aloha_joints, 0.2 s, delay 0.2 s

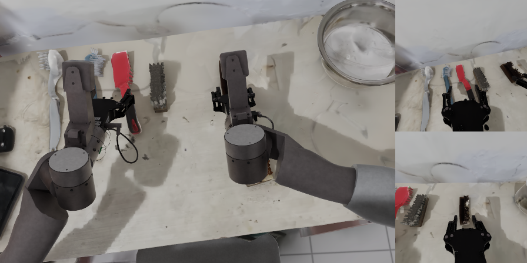R joints 44 32 -76 -103 87 17 -71, 497 -82 46, 74 1 -67, 2 -100 2, 46. L joints -8 35 28 -121 -62 46 46, 488 175 102, 80 -13 -58, -15 -99 1, 69. Camera 147 -5 850, 31 0 -95, -7 -100 -3
[-0.138, 0.608, 0.488, -2.107, -1.085, 0.797, 0.805, 0.99, 0.770, 0.562, -1.318, -1.804, 1.514, 0.297, -1.245, 0.65]

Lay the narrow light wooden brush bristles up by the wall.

[-0.138, 0.608, 0.488, -2.107, -1.085, 0.797, 0.805, 1.00, 0.743, 0.695, -1.213, -2.069, 1.738, 0.425, -1.341, 0.99]
